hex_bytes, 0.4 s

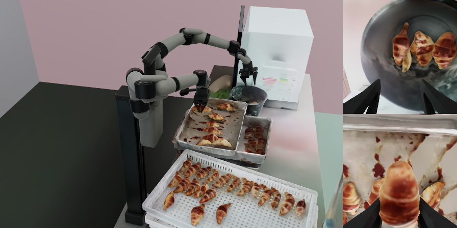R 152 971 1468, 1 100 1, 25 -1 97, 38. L 473 1017 1809, 22 95 -21, -91 28 32, 49. Base. Camera 1318, 0 56 83, 100 0 0

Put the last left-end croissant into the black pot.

7D75337D87FF7FEA4298291682873A7857839F671C800800800
